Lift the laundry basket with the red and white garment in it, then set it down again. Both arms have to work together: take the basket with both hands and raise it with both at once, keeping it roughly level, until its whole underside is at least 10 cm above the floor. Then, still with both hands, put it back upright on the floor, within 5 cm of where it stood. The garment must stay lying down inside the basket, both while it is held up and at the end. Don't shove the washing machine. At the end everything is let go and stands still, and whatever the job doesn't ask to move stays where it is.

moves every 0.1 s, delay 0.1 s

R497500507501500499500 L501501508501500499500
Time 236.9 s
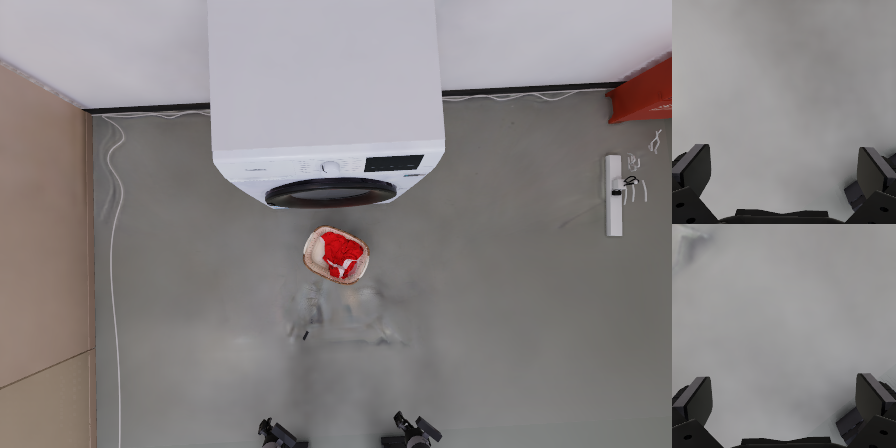C586 R570824083502600500579499438085 L443827076498600499579501438085

R495501514502499499500 L501501517503499498500
R489502529504498498500 L502503535506498497500
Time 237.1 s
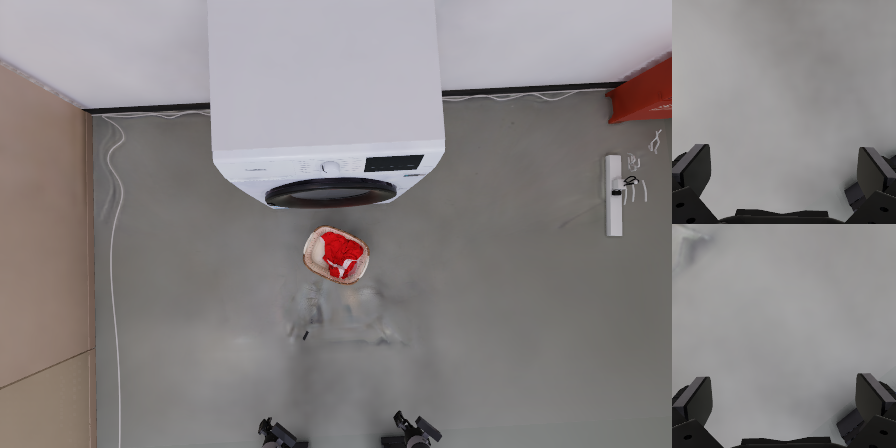C586 R569824084502600501579499439085 L443827077499600500579501438085

R486503538506498497500 L503504546508497496500
R480504552509497495500 L505506563511497494500
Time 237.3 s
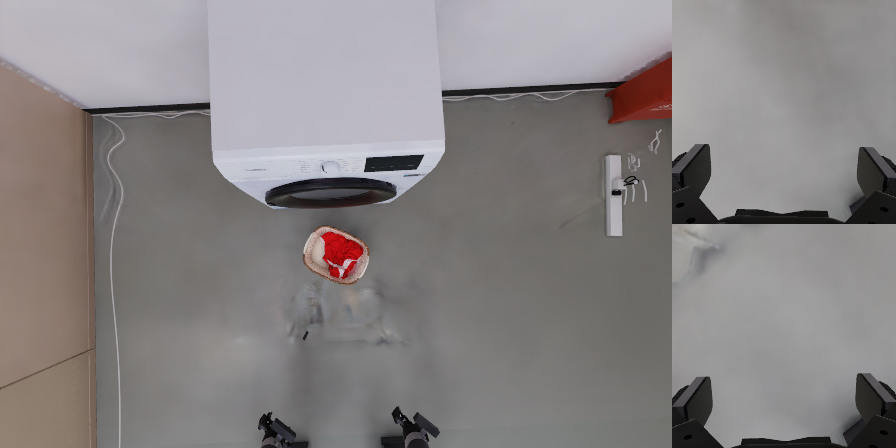C586 R568824090504600504580499440085 L443828084501600504580502440085

R478505558510496494500 L505506570512496492500
R475505563511495493500 L505506577514495491500
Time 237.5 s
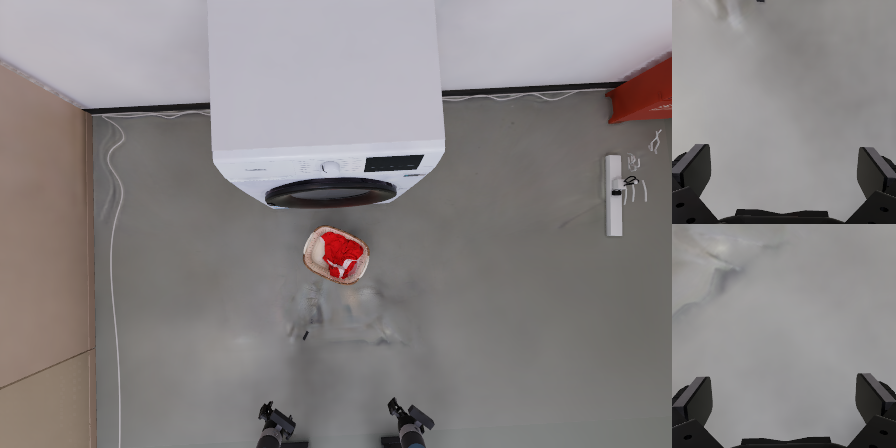C586 R564825099507599510581500441085 L444829095505599511581503441085

R475505562511496493500 L505506576514495491500
R476506562512496493500 L505507576515495492500
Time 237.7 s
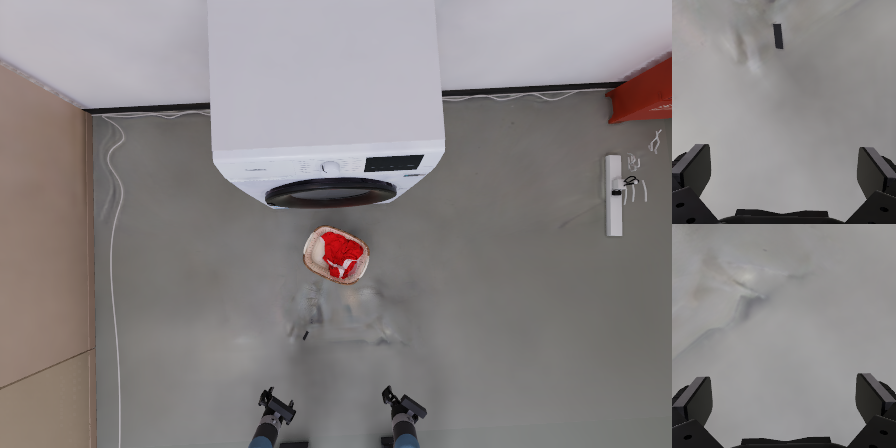C586 R560826111511598517583501444085 L445829109510597520583503444085

R477506563512496493500 L505507576515495491500
R477507563512495493500 L505508576516495491500
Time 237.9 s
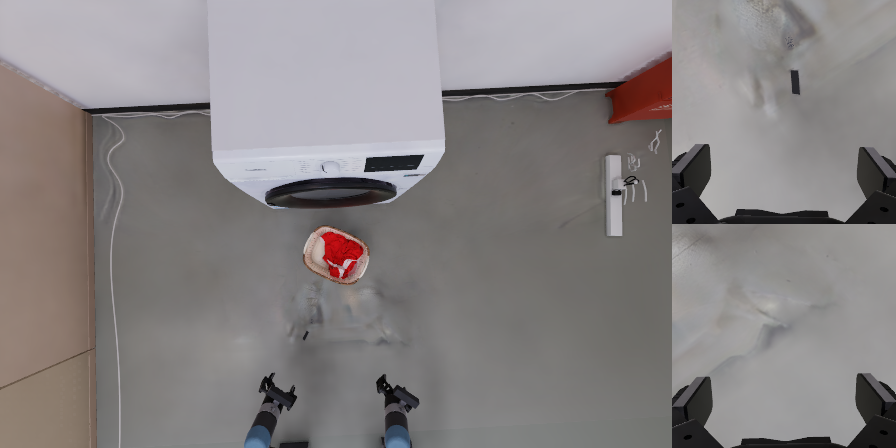C586 R556826122515596525584501446085 L446830123514594530585504447085

R476507563512495493500 L506508576515495491500
R476508563512496493500 L506509576515495492500
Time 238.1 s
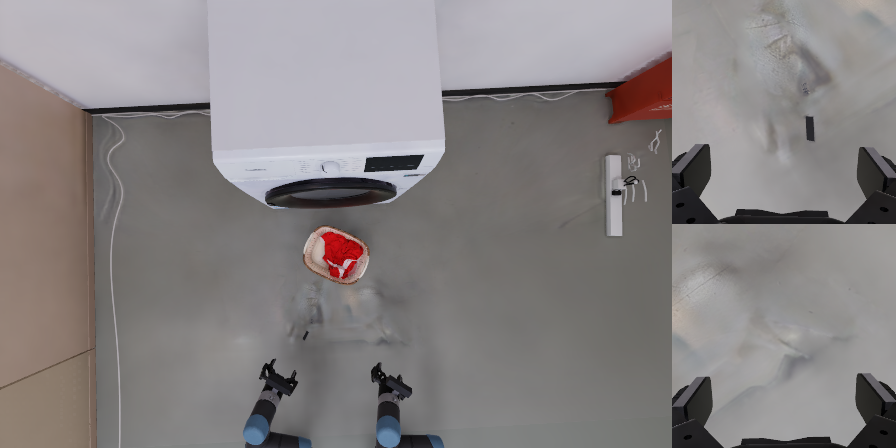C586 R552827134518593533586502448085 L448832137518590540587504450085

R477508563511496493500 L506509576514495491500
R478509563511496494500 L505510576514495491500
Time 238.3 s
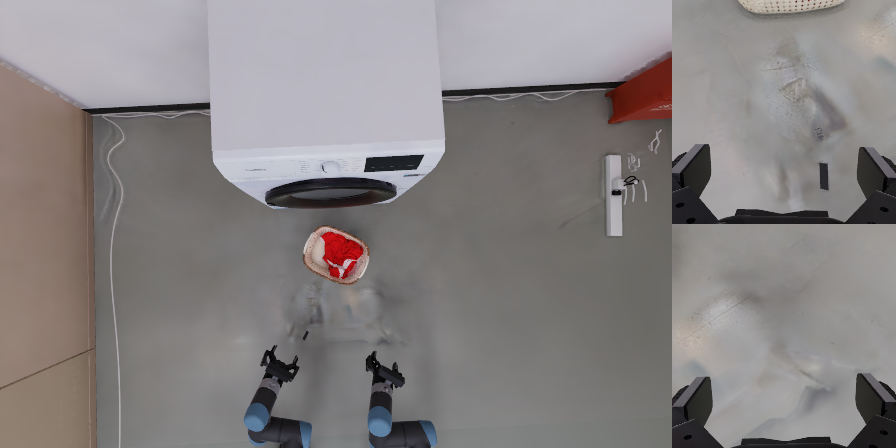C586 R547828145521589541587502451085 L449833151521585549588504453085

R478510563510496494500 L506510575513495491500
R478512563510496494500 L506512575513496493500
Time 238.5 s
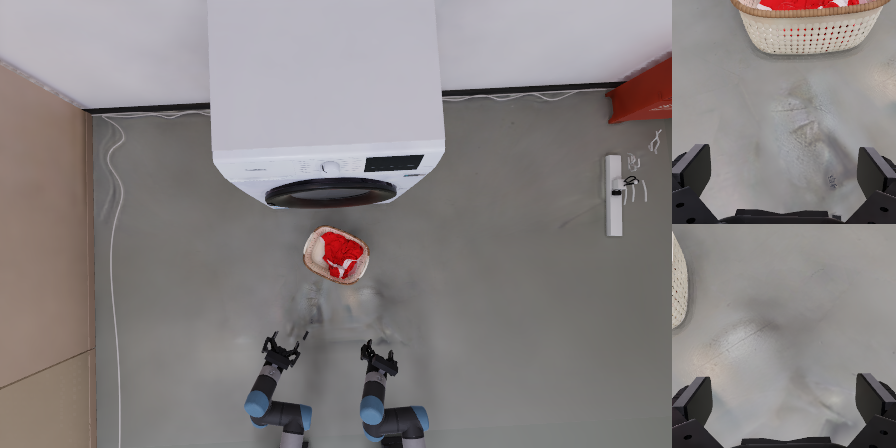C586 R544829157523585547588502453085 L450834165525579557590503456085

R478512563509496494500 L506513575512496493500
R480513563508496495500 L506514575511496494500
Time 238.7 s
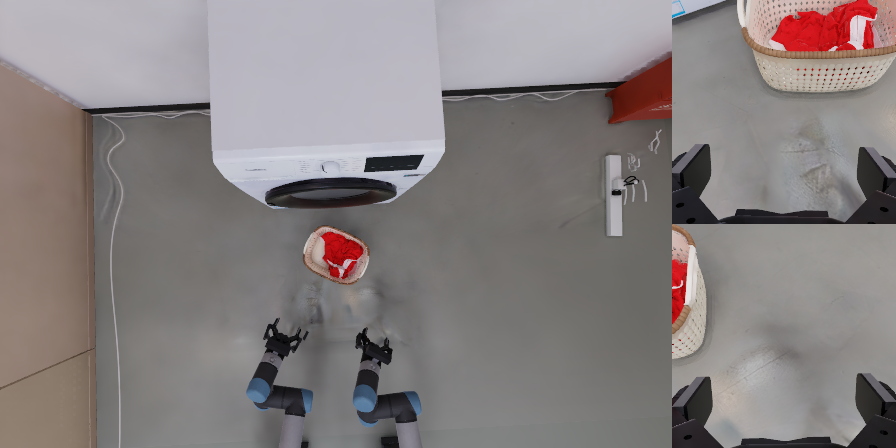C586 R540831168525581553589502455085 L451836178527572564591503459085

R480515563507497495500 L507515575509496494500
R482518563506498496500 L508517574508497495500
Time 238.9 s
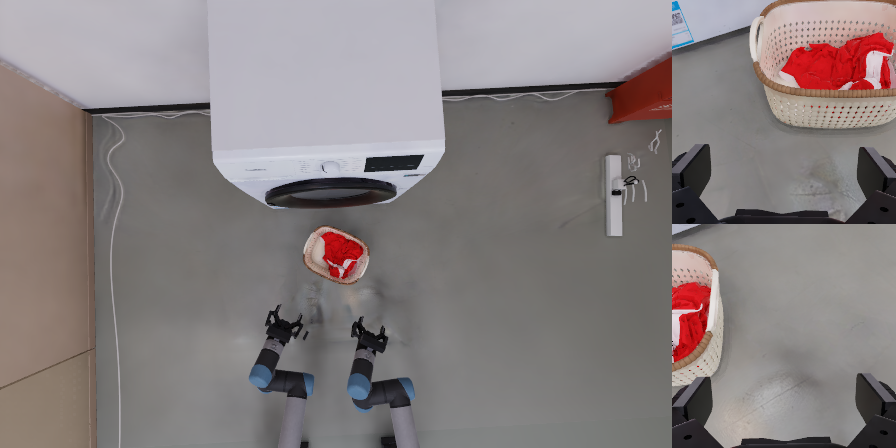C586 R536833180526577558590501457085 L452838192528566569592502461085

R482520562506498496500 L507519574507498495500
R485523562504498498500 L508522573505498496500
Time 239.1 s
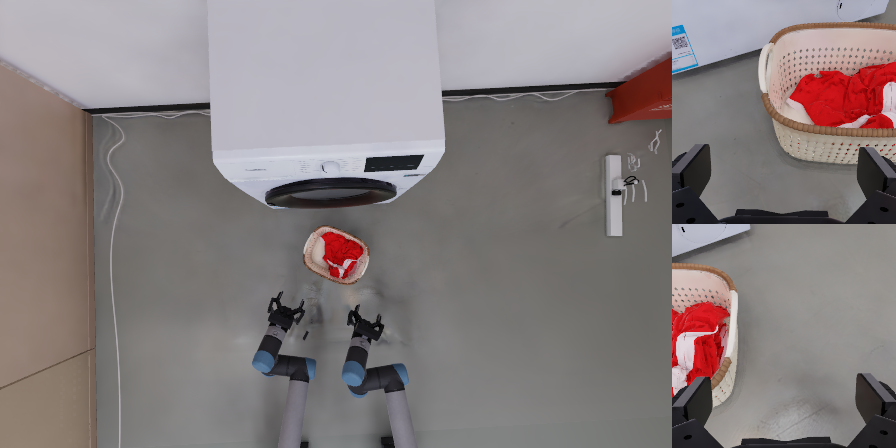C586 R533836191528574562591501458085 L454840206528562573593501463085

R487526561503498498500 L508524572504499497500
R492529555 L510526564
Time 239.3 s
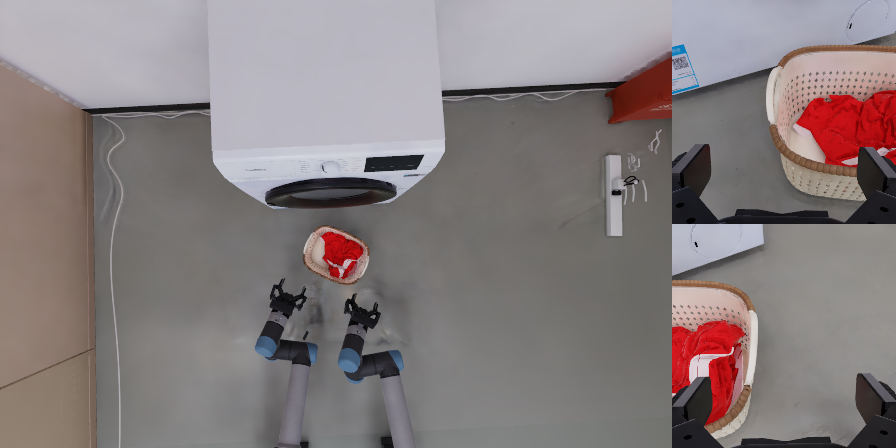C586 R530839202528571564591501460085 L456843219529558576593500464085

R495531548 L510528558
R499529535 L509526543
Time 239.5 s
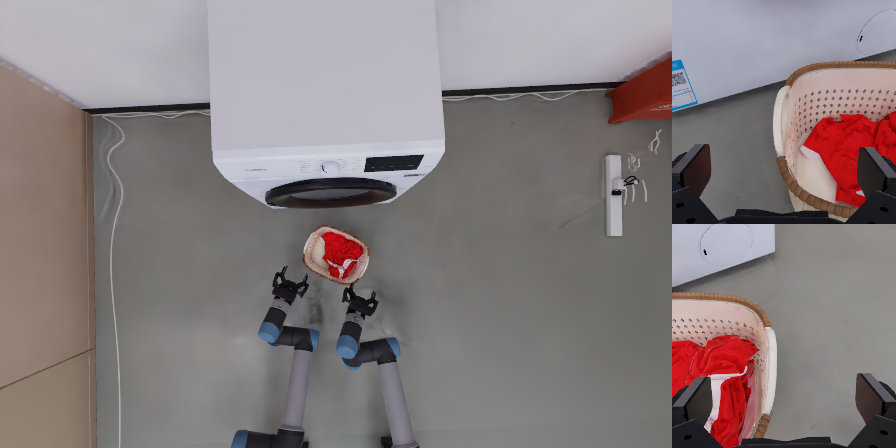C586 R529844212528571565592501460085 L457847231529557577593500464085

R502526527 L508525534
R503520516 L506520519
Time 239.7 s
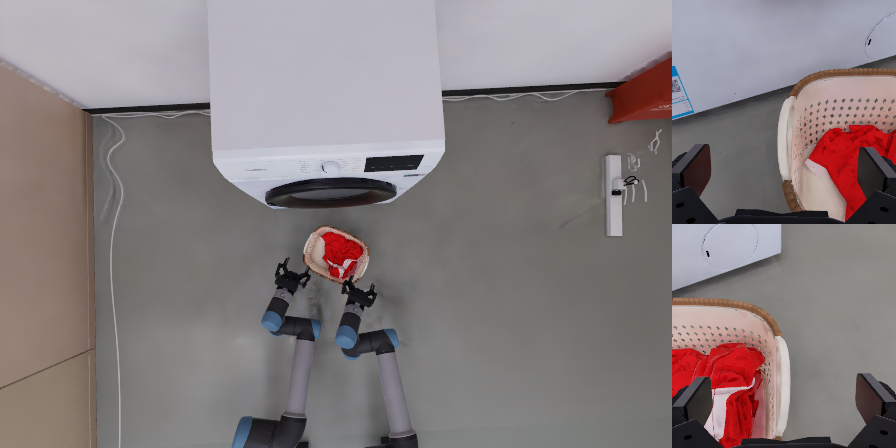C586 R529848219528571565592501460085 L459851239530557577593500464085

R503515510 L505516513
R502509504 L502509505
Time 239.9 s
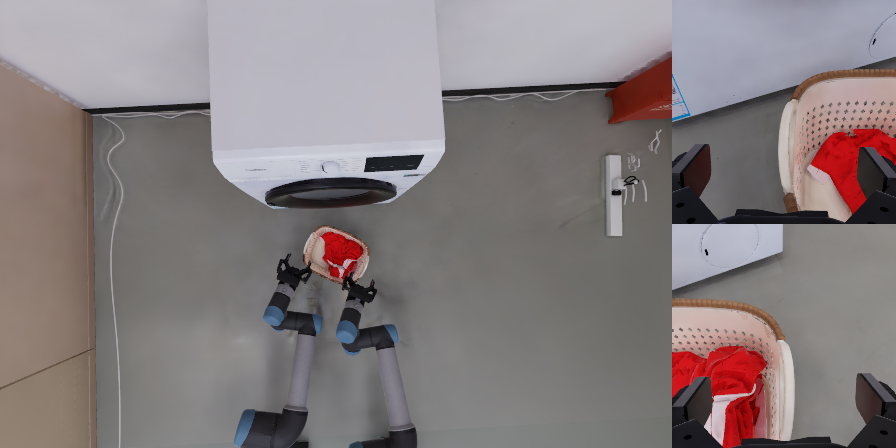C586 R529851222528571565592500460085 L460854242530557577593500464085

R502506501 L501507502
R501504500 L501505499
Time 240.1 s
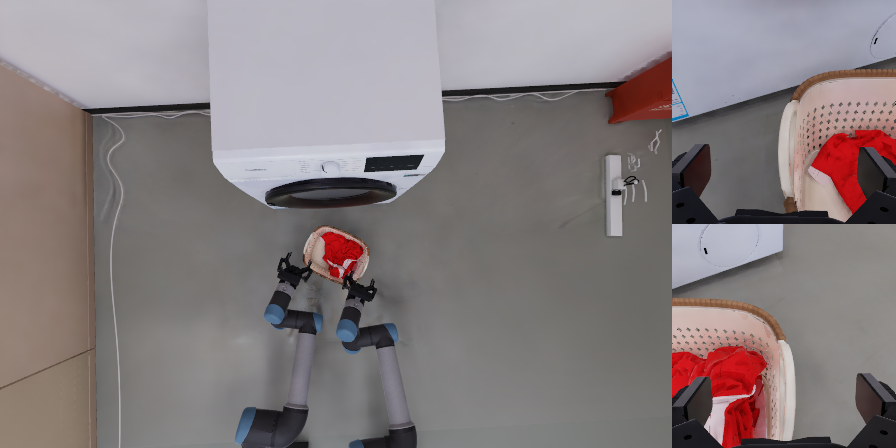C586 R529852222528571565592500460085 L460855243530557577593500464085

R501504500 L501505499
R501504500 L500505499
R501504500 L500504500
R501503500 L500504500
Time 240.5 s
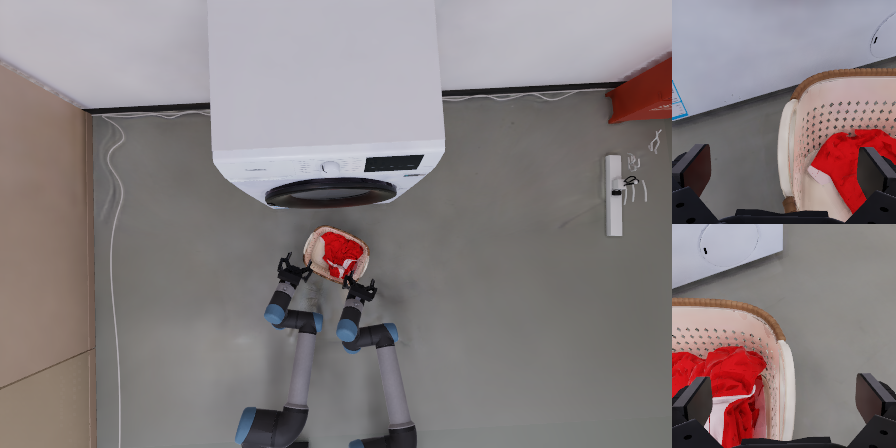C586 R529852222528571565592500460085 L460855243530557577593500464085

R500502500 L500503500
hold
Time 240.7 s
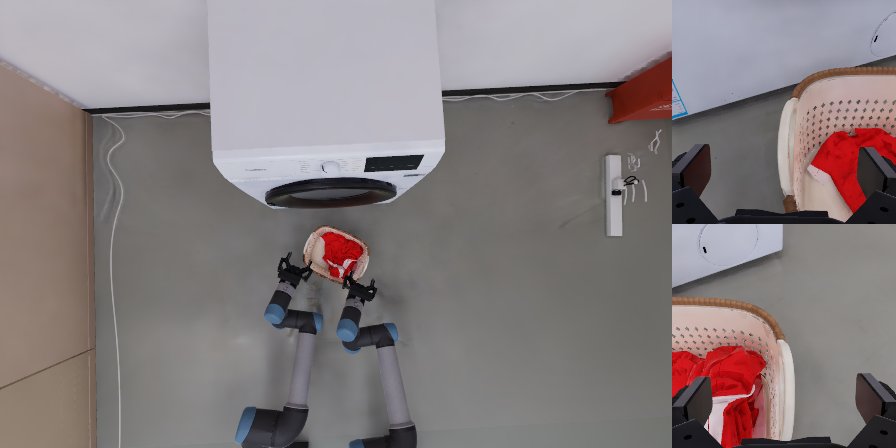C586 R530853222528571565592500460085 L460856243529557577593500464085

hold
hold
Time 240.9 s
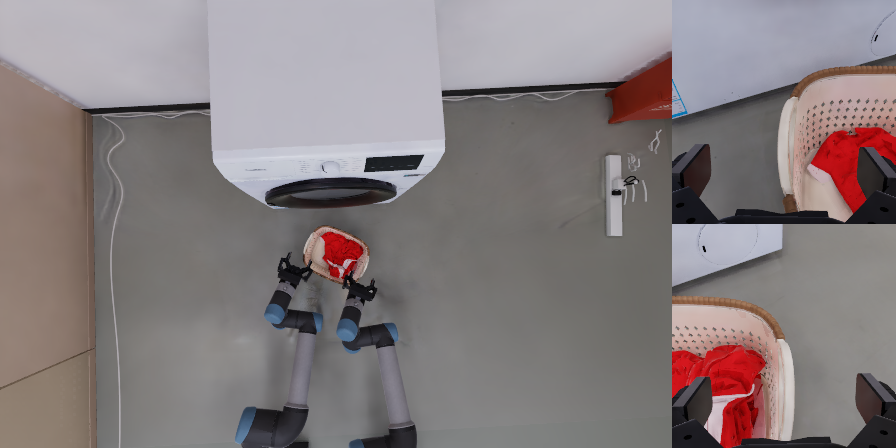C586 R530853222528571565592500460085 L460856243529557577593500464085

hold
R501506498500500500492 L500506498500499500492
R502513497500500500492 L501511497500499500492
R505525505500499500483 L504521506500499500483
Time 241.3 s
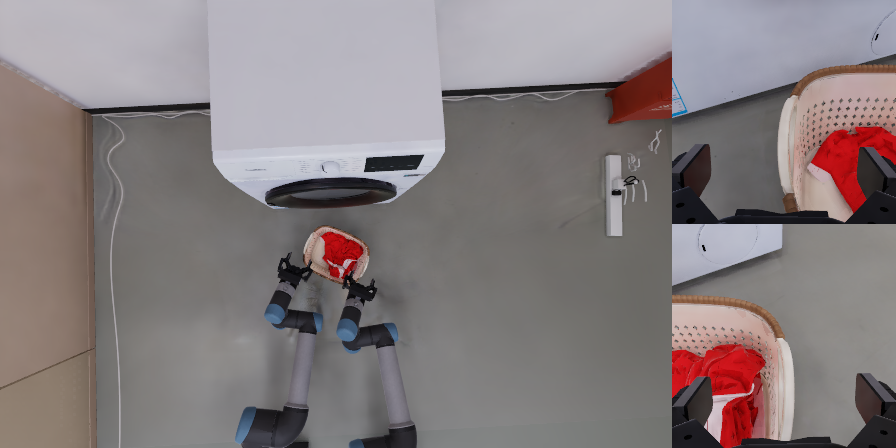C586 R530854222528571565592500460081 L460857243529557577594500465081

R508533515500498500490 L508526518500499500490
R510534520500499500483 L509528524500499500482
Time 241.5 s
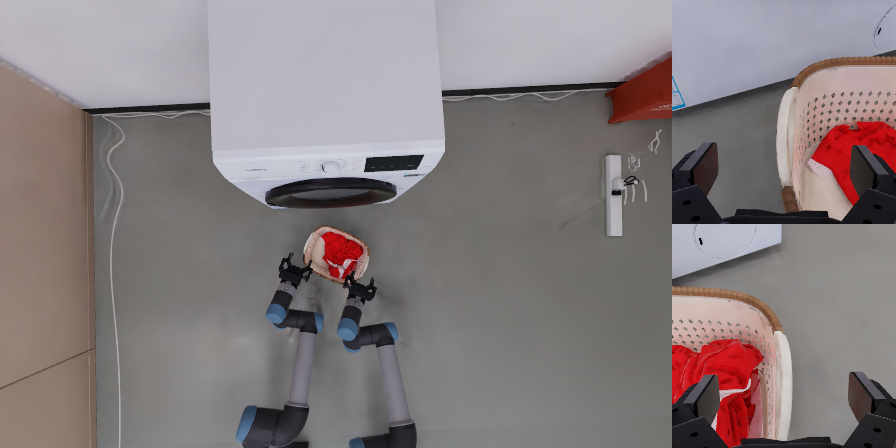C586 R531858223527571565592500461072 L461861244529557577594500465073

R509529519500499500492 L509524522500499500491
R506520515500500500484 L507517516500500500483
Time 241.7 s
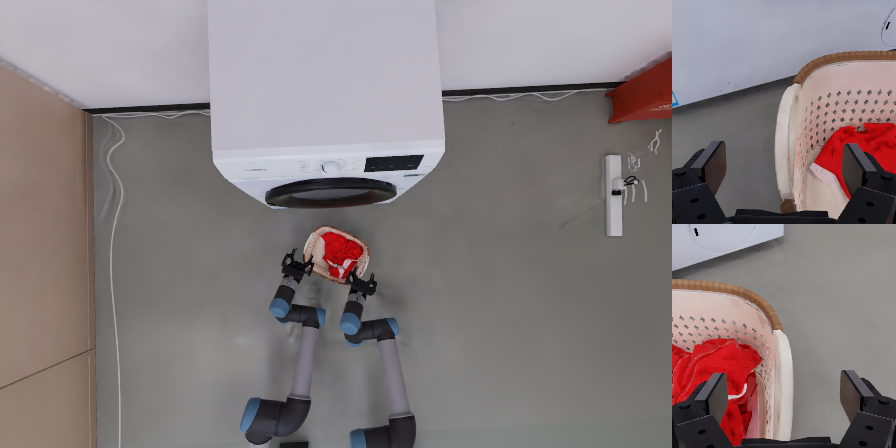C586 R532865227527571565592500462064 L462866248528557577594500466064

R505516512500500500491 L506512513500500500491
R503509507500500500491 L504506508500500500491
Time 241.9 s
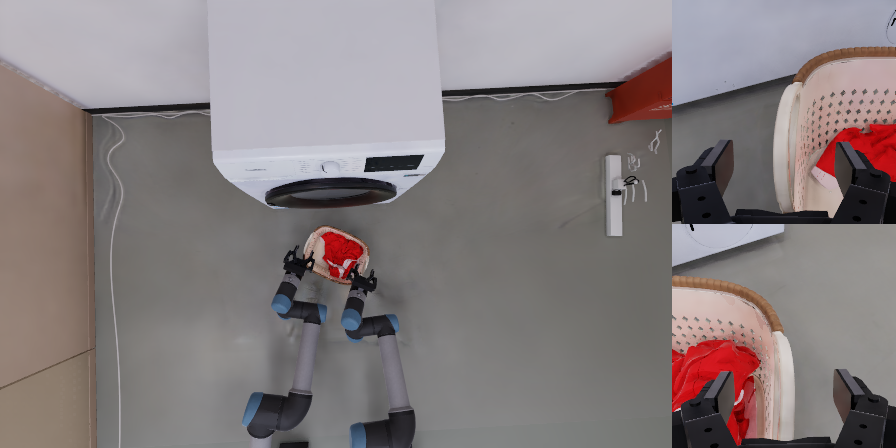C586 R533868229527571565592500462055 L464869251528558577594500466056

R503506505 L503504506
R502502502 L502501503
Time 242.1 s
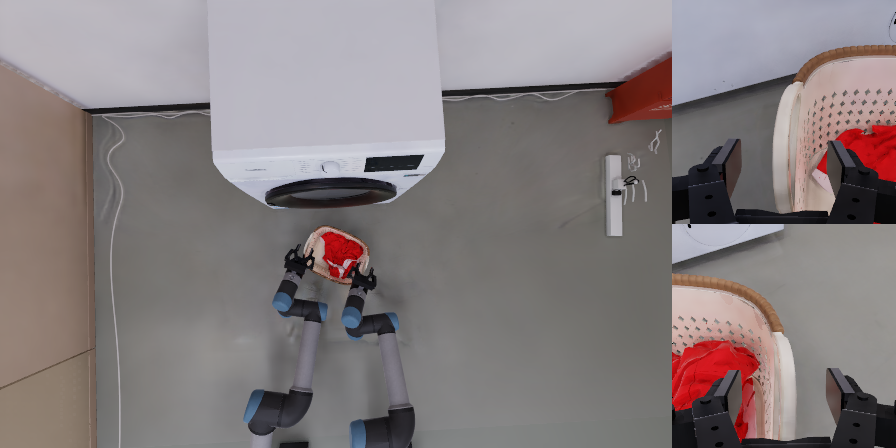C586 R534870230527571565592500462051 L464871252528558577594500466051

R501500501 L501499502
R501499500 L501498501
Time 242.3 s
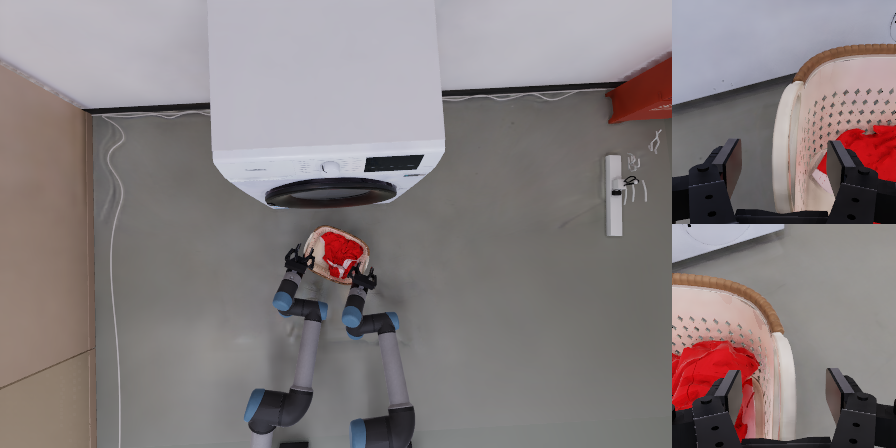C586 R534871231527571565593500462051 L464871253528558577594500466051

L501498501
L501498501
hold
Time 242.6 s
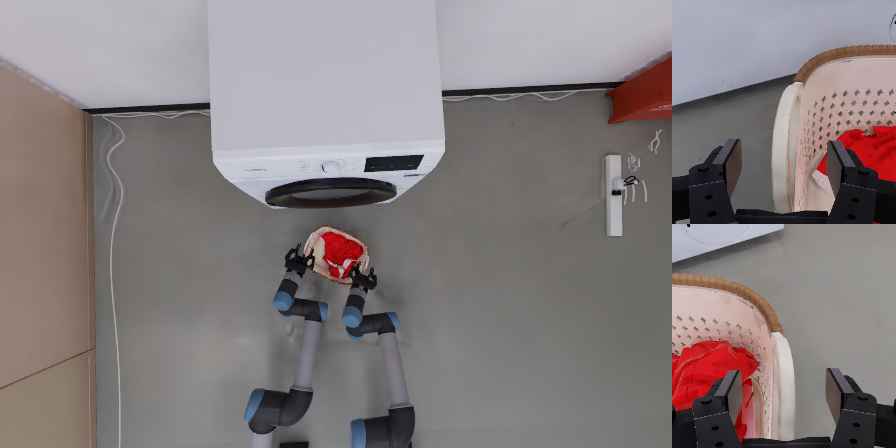C586 R534871231527571565593500462051 L464871253528558577594500466051

hold
hold
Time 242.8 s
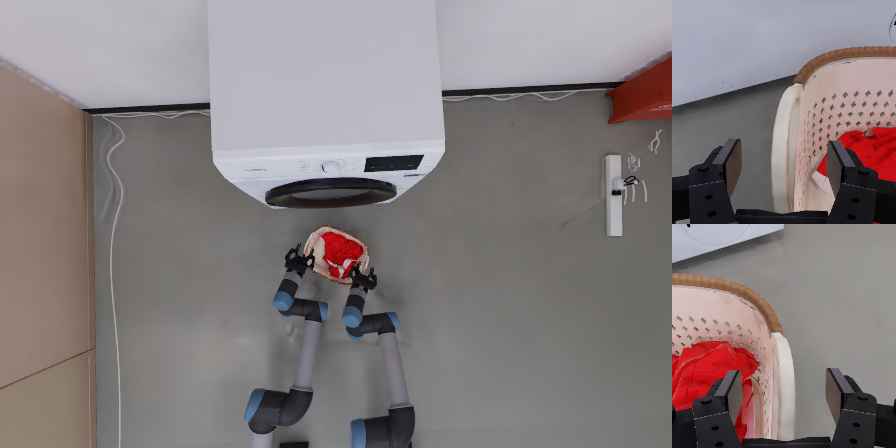C586 R534871231527571565593500462051 L464871253528557577594500466051

R500499500500500500477 L500500500500500500477
R500498500500500500477 L500499500500500500477
